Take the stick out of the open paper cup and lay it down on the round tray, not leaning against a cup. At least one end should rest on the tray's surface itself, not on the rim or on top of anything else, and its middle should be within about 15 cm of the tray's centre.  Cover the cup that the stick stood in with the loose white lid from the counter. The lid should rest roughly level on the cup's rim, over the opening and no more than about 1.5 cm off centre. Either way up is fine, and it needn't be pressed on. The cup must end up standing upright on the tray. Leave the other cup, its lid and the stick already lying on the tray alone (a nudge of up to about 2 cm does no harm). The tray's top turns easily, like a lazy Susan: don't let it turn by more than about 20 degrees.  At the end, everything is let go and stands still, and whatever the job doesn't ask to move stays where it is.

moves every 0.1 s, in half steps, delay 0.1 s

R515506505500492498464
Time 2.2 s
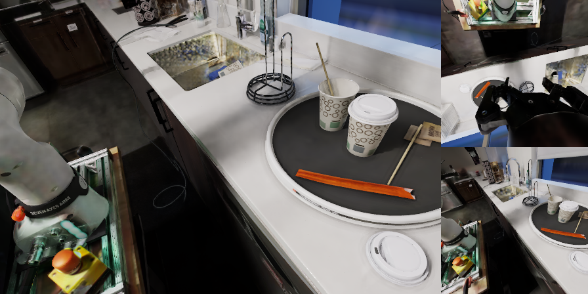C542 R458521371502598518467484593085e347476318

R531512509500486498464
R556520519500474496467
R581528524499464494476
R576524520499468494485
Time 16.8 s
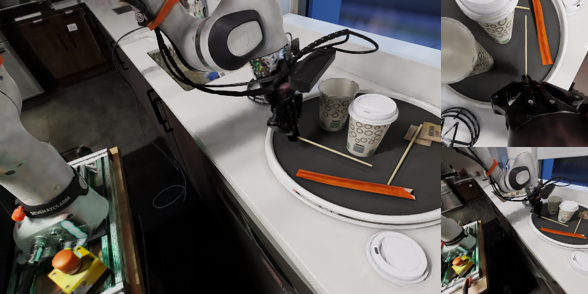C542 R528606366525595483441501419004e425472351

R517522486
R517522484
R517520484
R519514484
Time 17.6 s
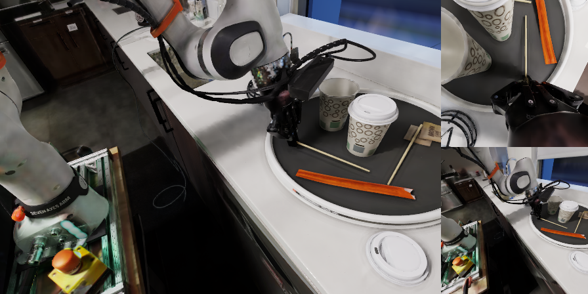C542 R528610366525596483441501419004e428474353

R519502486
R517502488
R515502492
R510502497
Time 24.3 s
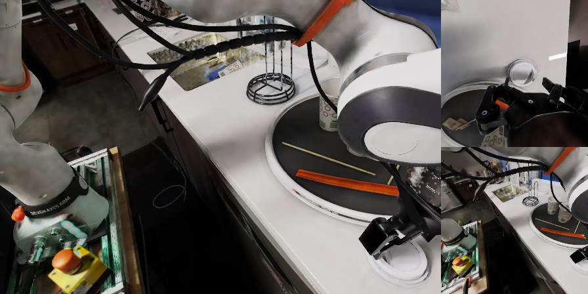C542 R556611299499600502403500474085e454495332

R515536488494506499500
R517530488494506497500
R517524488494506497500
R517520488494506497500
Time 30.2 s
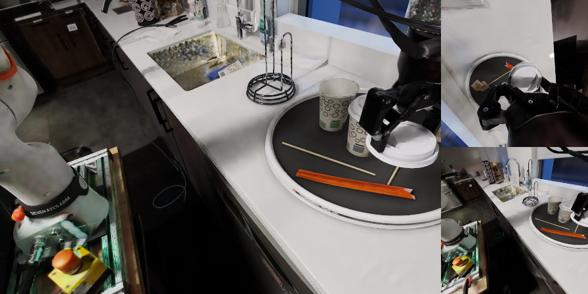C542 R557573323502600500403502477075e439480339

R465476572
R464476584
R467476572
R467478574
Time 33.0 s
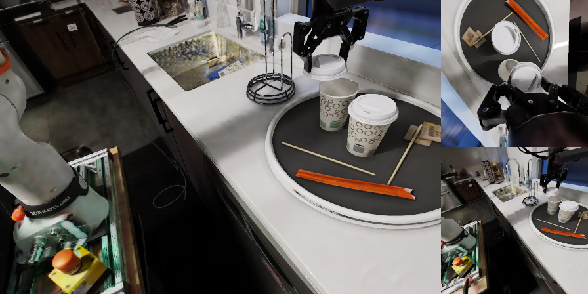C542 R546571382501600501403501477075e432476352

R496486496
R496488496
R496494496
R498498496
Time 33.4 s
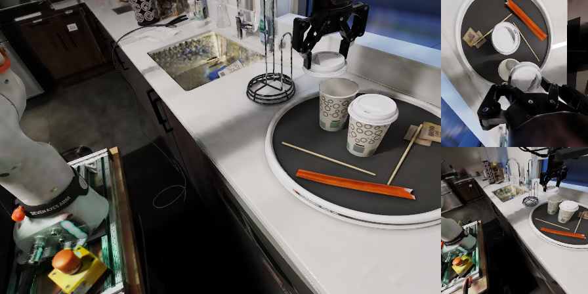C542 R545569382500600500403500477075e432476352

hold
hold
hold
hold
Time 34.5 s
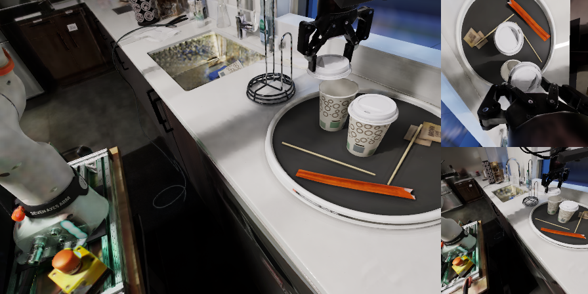C542 R549572382500600499403500477075e435479353

R541538512
R537534510
R529524507
R527524505
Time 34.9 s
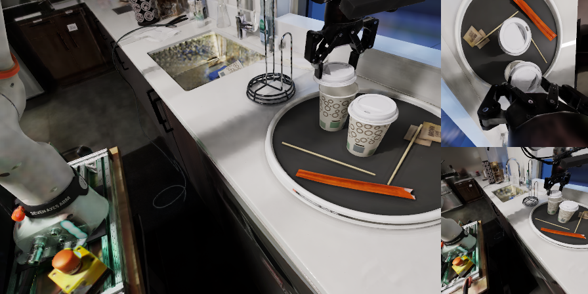C542 R553577383499600498403499477075e440483355

R523524506
R523524506
R523526506
R521526506506500497490
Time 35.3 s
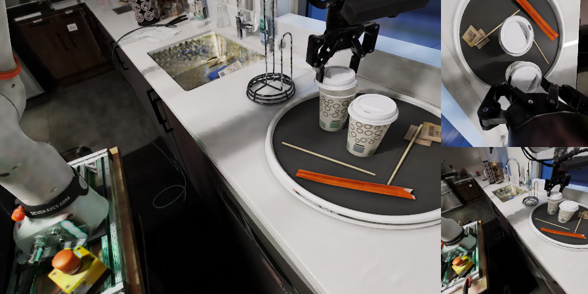C542 R554580383499600497403498477075e441485356

R521526506506500497490
R519522506506500497490
R519516506506500497490
R519512506506500497490
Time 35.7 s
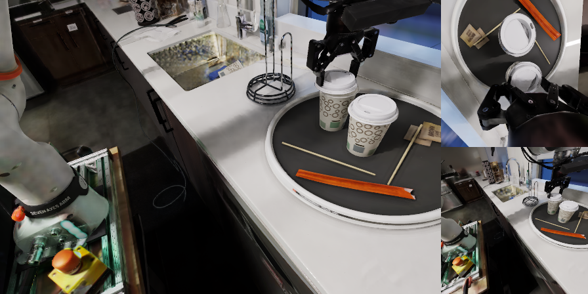C542 R554582383498600497403498477075e442486356

R519508506506500497490
R517508506506500497490
R517508506506500497490
R515508507506500497490
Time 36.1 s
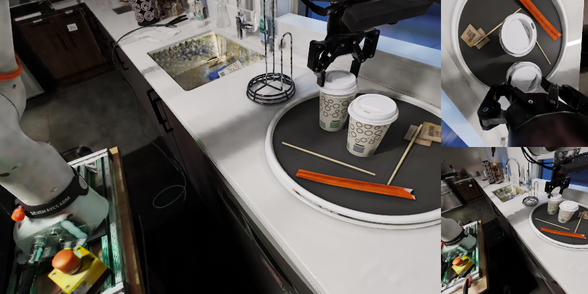C542 R555583383499600497403498477075e443486356

R509506507506500499490
R505504508
R501500506
hold
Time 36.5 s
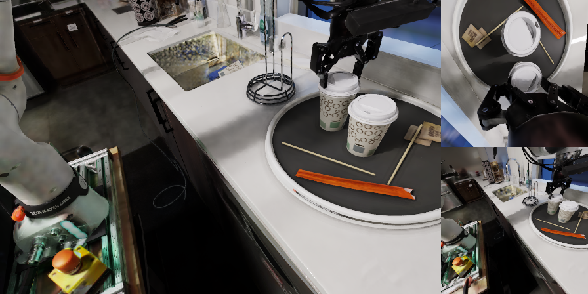C542 R556584384500600499402499478075e444487356

hold
hold
hold
hold
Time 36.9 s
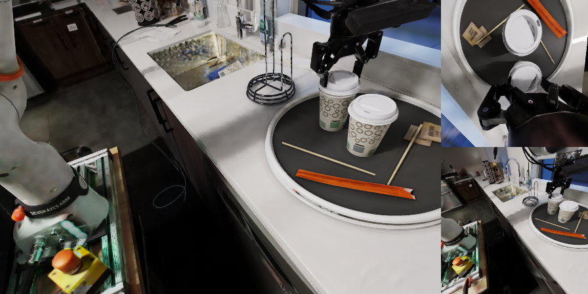C542 R557584385500600500403500477075e444487356

hold
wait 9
R498500498500500500514
R498500498500500500511
R498500498500500500511
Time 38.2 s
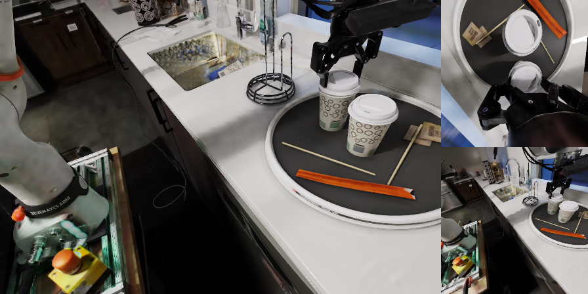C542 R557584384500600500403500477077e444487356

R498500498500500500506
hold
hold
hold
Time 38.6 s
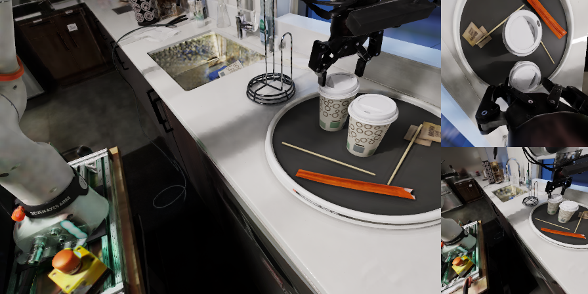C542 R556584384500600500403500477085e444487356

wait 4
R500474500
R500452500
R492416497
R483386494
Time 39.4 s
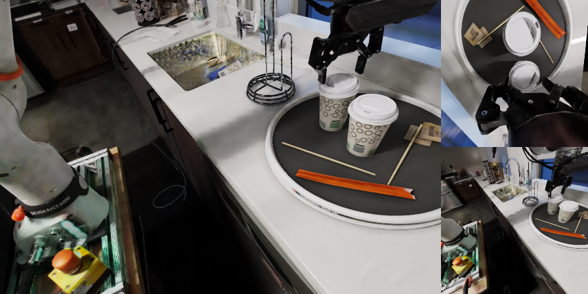C542 R556581384500600500403500477085e443486355

R468376485
R458380478
R453402475
R453426473
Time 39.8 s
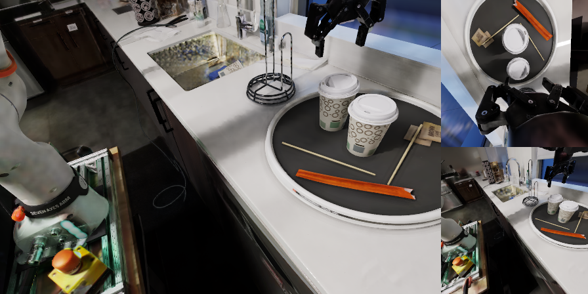C542 R552561383501600502403501477085e436479353

R464460478
R476486482
R489502487494500501500
R495508488494500501500
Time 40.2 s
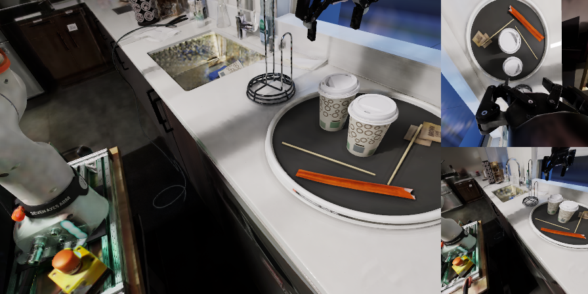C542 R547555382500600503403501477085e431476351

R499506490494500501500
R503502492494500501500
R503500494
R504498496
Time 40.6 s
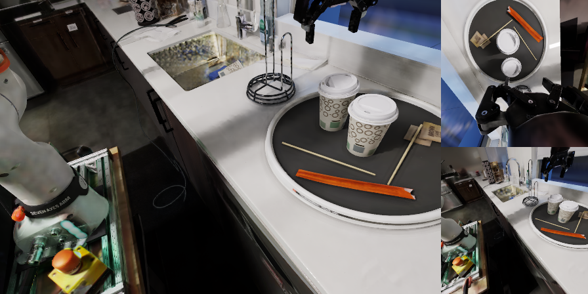C542 R547556381500600501403500477085e431475351

hold
hold
hold
R502498504
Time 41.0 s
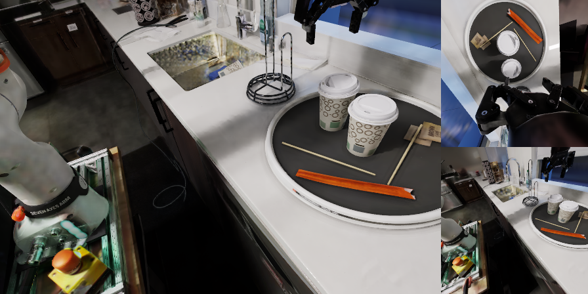C542 R547556380500600500403500477085e431475351

R502498504
R504500504
R504502502
R504504502
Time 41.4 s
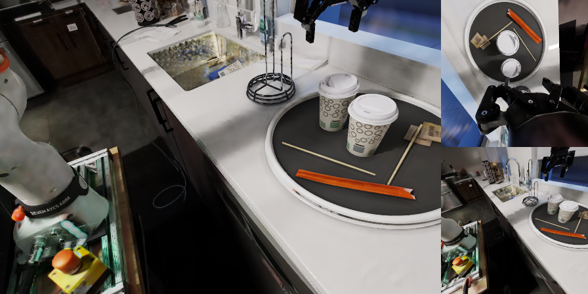C542 R547555380500600500403500477085e431475351

R504504500
R504504500
hold
hold
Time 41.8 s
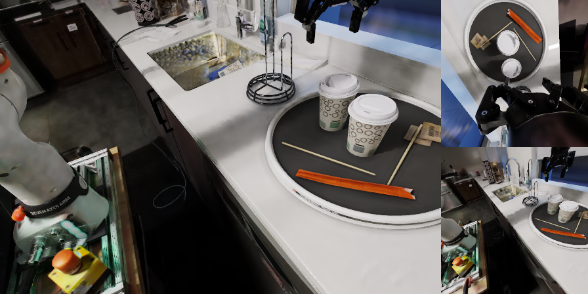C542 R547556380499600500403499477085e431476351

hold
hold
hold
hold
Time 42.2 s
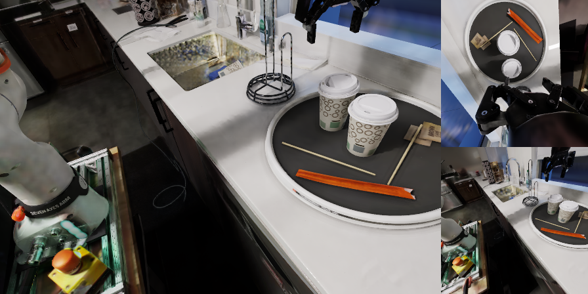C542 R547556381500600500403499477085e432476351

hold
hold
hold
hold
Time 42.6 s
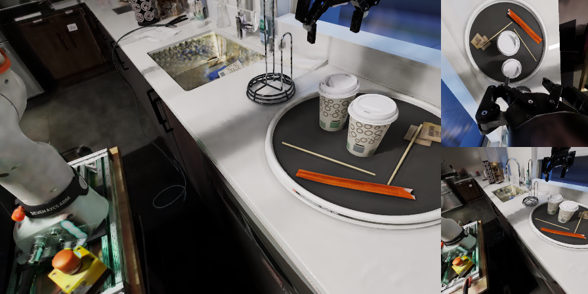C542 R547556380499600500403499477085e432476351

hold
hold
hold
hold
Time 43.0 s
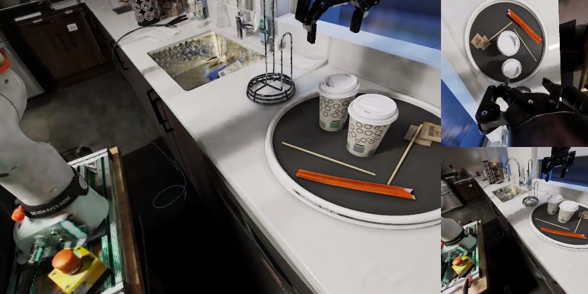C542 R547556380499600500403499477085e432476351

done
